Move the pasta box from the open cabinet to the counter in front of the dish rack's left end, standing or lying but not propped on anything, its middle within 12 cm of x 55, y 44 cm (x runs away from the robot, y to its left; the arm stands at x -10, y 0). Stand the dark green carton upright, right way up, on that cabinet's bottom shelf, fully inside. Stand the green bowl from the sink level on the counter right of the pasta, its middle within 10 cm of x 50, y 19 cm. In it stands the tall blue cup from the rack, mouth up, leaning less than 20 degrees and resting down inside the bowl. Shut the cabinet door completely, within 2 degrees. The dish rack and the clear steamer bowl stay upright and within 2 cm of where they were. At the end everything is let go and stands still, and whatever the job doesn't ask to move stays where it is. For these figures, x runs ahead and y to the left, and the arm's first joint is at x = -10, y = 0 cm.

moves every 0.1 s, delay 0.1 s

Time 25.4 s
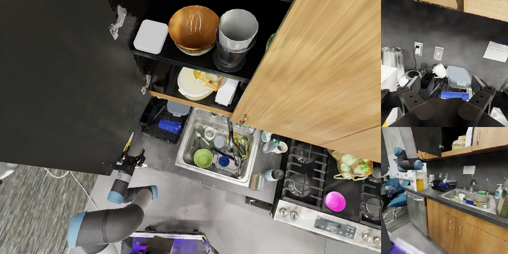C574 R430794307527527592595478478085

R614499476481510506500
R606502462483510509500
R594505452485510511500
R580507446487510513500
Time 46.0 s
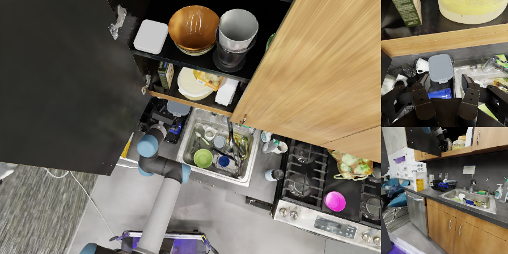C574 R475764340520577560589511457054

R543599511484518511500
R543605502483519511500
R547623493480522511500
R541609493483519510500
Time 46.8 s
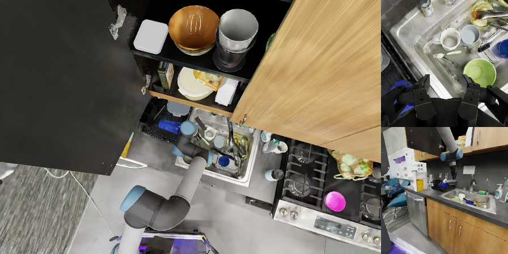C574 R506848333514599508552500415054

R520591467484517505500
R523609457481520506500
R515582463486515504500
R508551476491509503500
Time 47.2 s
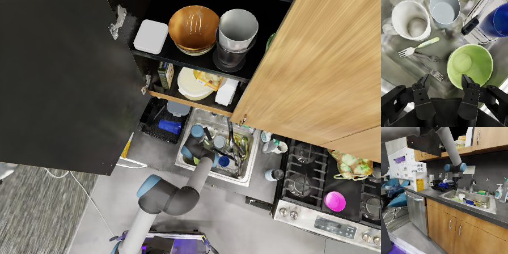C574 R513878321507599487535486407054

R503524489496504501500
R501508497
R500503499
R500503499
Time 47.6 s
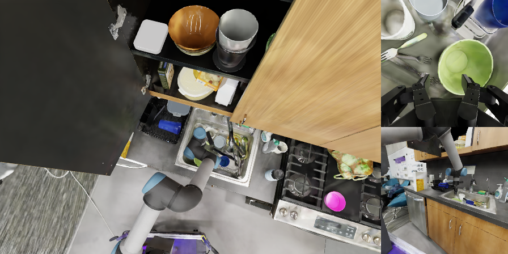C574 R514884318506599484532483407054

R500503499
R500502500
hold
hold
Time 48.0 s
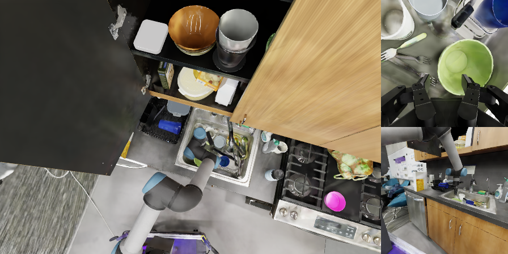C574 R514884318506598484532483407054

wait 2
R500505501
R500510501
R500513502
R500513502
R500513503500500500494
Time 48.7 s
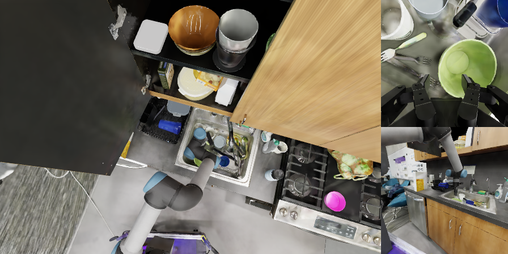C574 R514888318506598483531482407054

R499514503500500500494
R499514503500500500492
R499513502
R499513502500500500495
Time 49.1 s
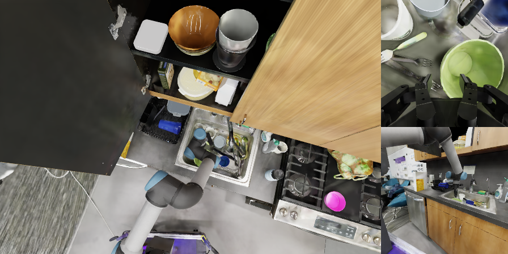C574 R514893319505598483531482407045

R499513501
R499514501501500500495
R500513501
R500513502501500500495
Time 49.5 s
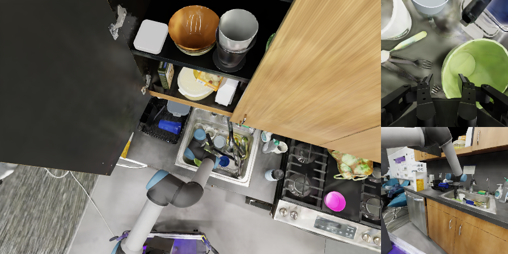C574 R514898319505598484531483407040

R500514501
R500513501500500500495
R500513501
R500507501500500500464
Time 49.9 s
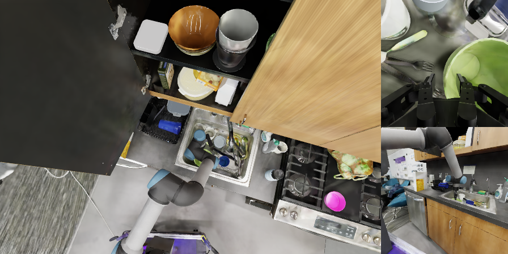C574 R514903319505598483531483407034

R500503500500500500466
R500499501500500500469
R500499501500500500484
R500499501500500500493
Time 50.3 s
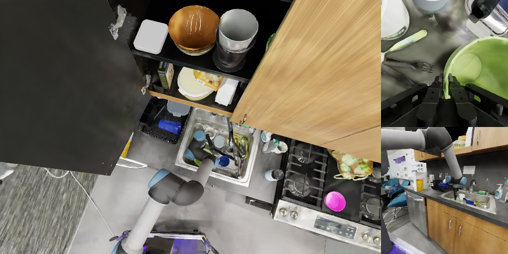C574 R514904319505598483531482407008

R499500500500500500493
R499500500500500500493
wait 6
R500488500
R500476500
R500456500
R501445501
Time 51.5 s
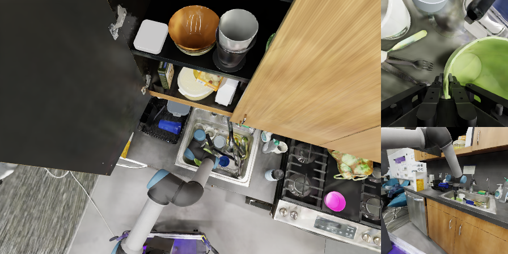C574 R513897319505598483531482407008

R501436501
R501435502
R497436496
R493437492501499500493
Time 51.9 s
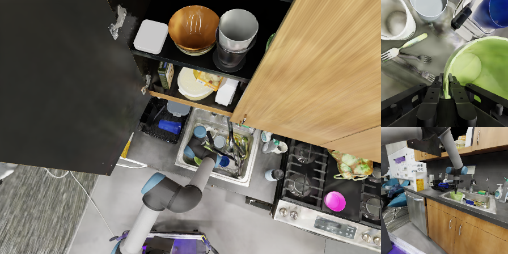C574 R513875319505598483531482407008

R484444479
R478449472501498500493
R472456464500497499493
R471459464500497499493
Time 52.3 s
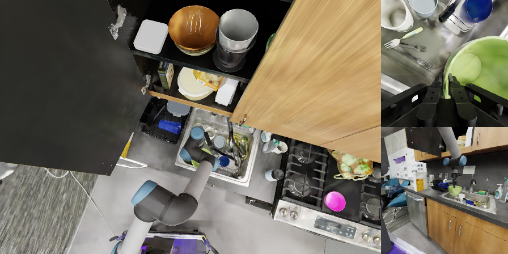C574 R506857309505598483533482407008

R474466469
R479471474501498500493
R489483487
R496491495
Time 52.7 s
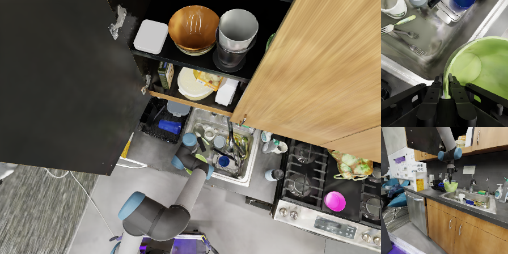C574 R497847299506598483536482408008

R501497502
R501498501
R501498501
R501498501
R500498501
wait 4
R483505508
R437520525
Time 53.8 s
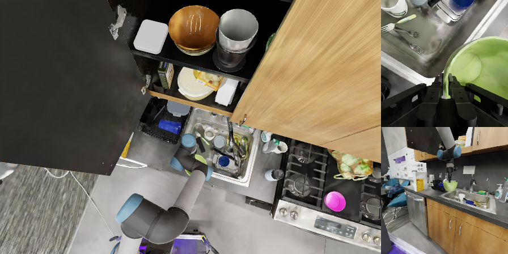C574 R497847299506599484536483408008

R380539539500498500493
R404533529
R390537521500497500493
R387539512
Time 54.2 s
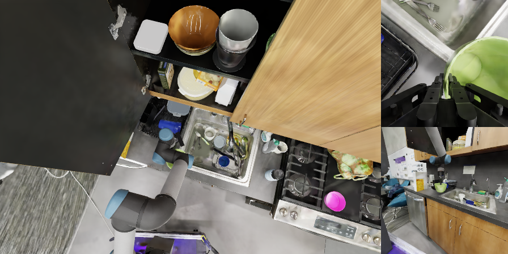C574 R463857311507599485538483409008

R402534508
R444522500499499500493
R480510498
R485509498
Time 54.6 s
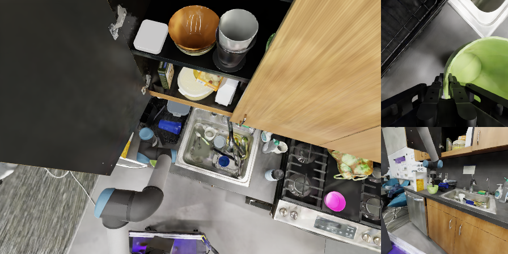C574 R433866313507599485540483410008

R500504498
R500504498
R500504498
R500503499
R500502499
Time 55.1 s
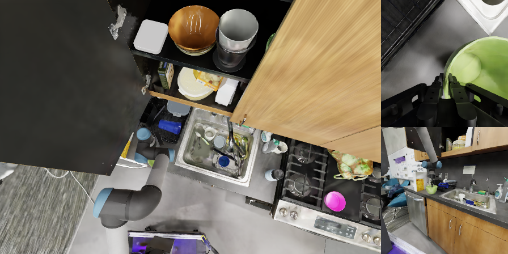C574 R433867313507599484540483410008

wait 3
R500502500
R500503500
R500503500
R500502500
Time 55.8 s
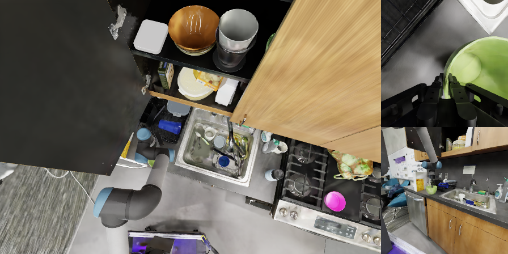C574 R433868313507598484539482410008

R500502500
R500502500
R500503500
R500503500
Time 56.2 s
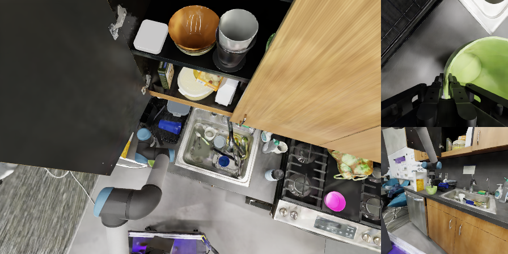C574 R433868313507598484539483410008

R500503500
R500502501
R500502501
R500502501
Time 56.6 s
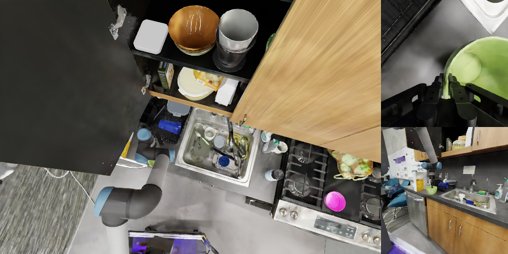C574 R433869313507598484539482410008

R500502501
R500502501
R500502501
R500502501
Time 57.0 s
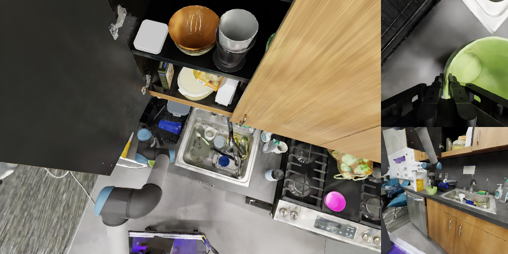C574 R433870312507598484539482410008

R500502501
R500502501
R500500500
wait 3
R500500500500500500529
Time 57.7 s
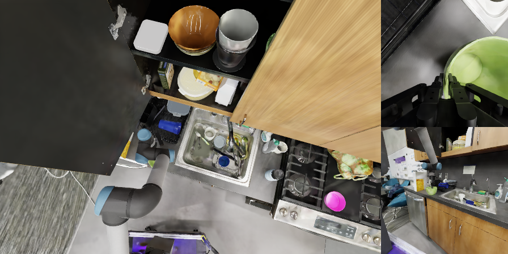C574 R433871313507598484539483410008

R500500500500500500529
R500500500500500500529
R500500500500500500516
hold
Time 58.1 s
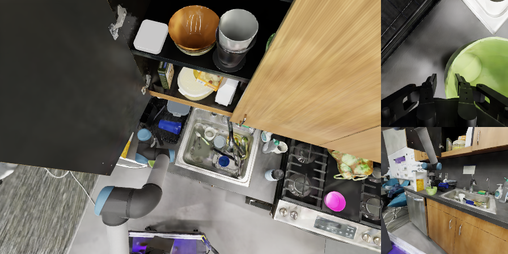C574 R433871313507598484539483410037

hold
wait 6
R500489500500500500506
R500477500500500500506
R501461499500500500525
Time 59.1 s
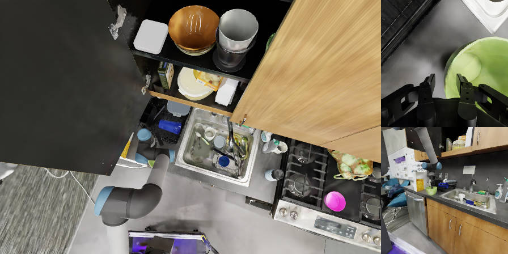C574 R433868312507598484539482410042

R501453498500500500519
R502452496500500500540
R503457495500500500528
R503473496501500500524
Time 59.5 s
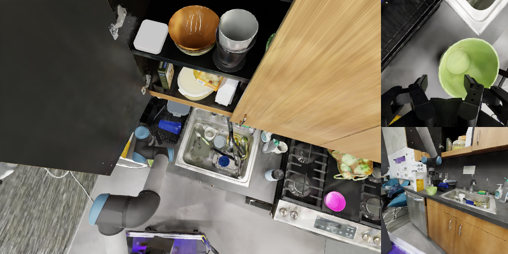C574 R433852311507598483539482410073

R502487499501500500512
R501497500
R501497501
R501497501
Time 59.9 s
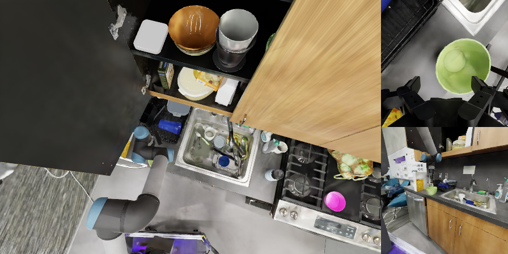C574 R434850310507598484539482410085

R501497501
R501497501
R501498501
hold
hold
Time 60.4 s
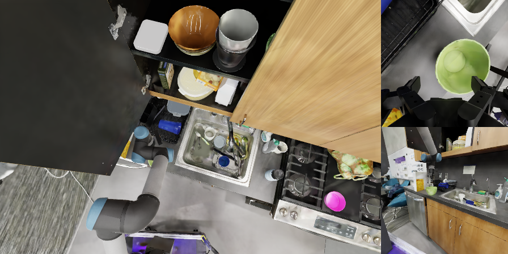C574 R434849311507598484539483410085

hold
R505500510502505502500
R519502535507517506500
R540503566512532512500
R560503587516543516500
R573501589516546519500
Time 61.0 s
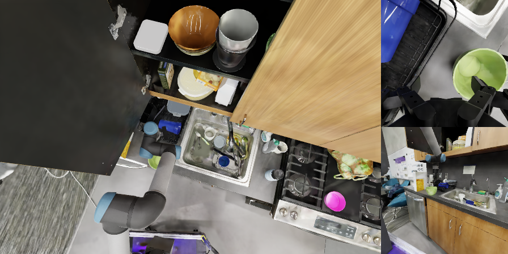C574 R446849331492600498509498400085

R571499574514540518500
R552499548509527513500
R525502521504512506500
R506504504501503501500
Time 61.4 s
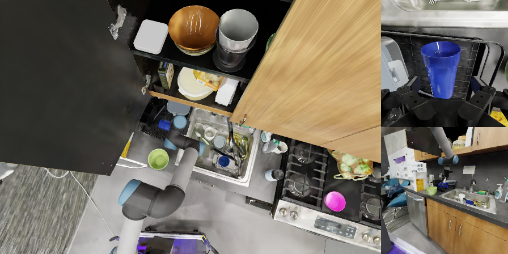C574 R467847351478596518470511405085

R500505499
R499505499
R499504499
R499505499
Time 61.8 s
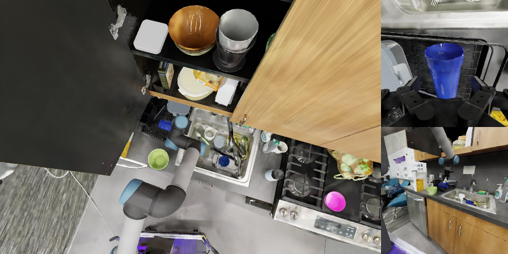C574 R467847351478596518470511405085

R499504499
R499503499
hold
hold
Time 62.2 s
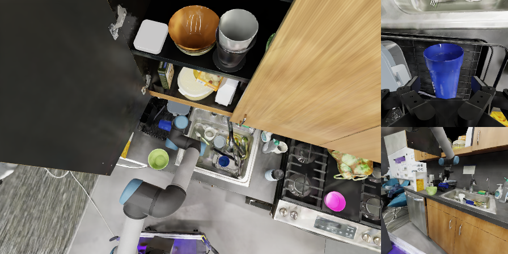C574 R467848351478596518470511405085

R498505502500499501500
R497509503500498501500
R496513505500497501500
R497513504
R496513505500498500500
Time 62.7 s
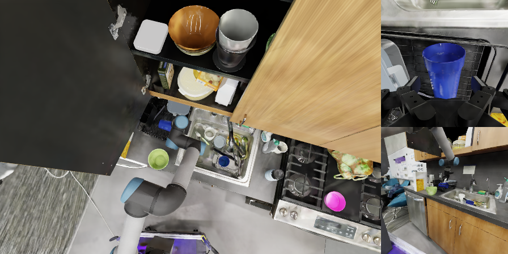C574 R466852352477596517472510405085

R496513504
R496512504
R496512503
R496512504
